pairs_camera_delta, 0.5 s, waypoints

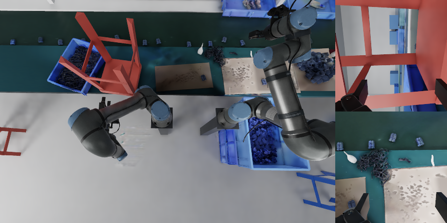R 503 -413 875, -1 -23 97, 100 1 1, 87. L -422 -88 1083, 2 -97 22, 1 22 97, 88. Camera 1157, 0 -25 -97

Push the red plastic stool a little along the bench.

done
